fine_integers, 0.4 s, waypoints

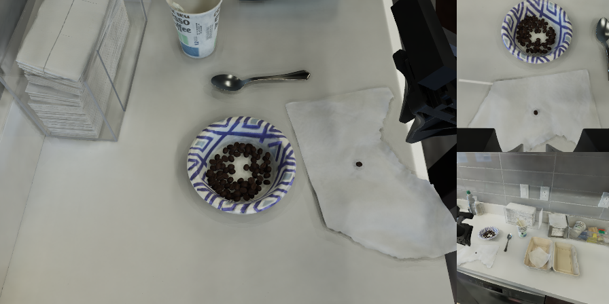R 333 111 119, 49 9 -87, 14 -99 -2, 27. Camera 549 377 544, 3 -45 -89, -100 -8 1
33334,11067,11890,-29782,-2006,-7870,2712

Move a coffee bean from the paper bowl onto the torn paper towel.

32410,10800,11909,-30131,-2009,-7146,2668
